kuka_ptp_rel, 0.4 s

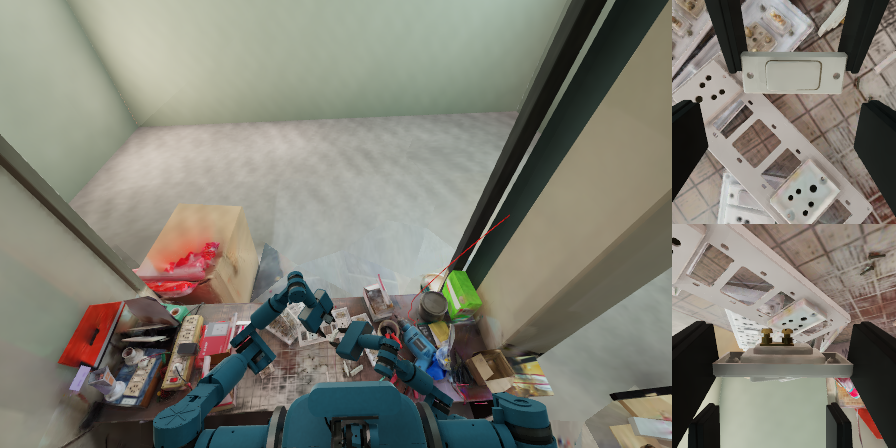R joints 119 -104 35 107 13 -89 9, 387 35 122, 37 60 -71, -85 53 0, 56. L joints -132 -97 140 -97 -54 111 46, 418 73 152, -20 -34 -92, -85 53 -1, 66. Camera -60 22 1265, 69 0 -73, -2 -100 -2

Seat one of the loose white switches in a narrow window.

R: PTP_REL {A1 0.99, A2 1.26, A3 -1.42, A4 0.20, A5 0.76, A6 0.78, A7 1.93}
R: GRIP(50.0)
L: PTP_REL {A1 -0.28, A2 0.87, A3 1.25, A4 -0.05, A5 -0.74, A6 -1.38, A7 -0.44}
L: GRIP(66.2)
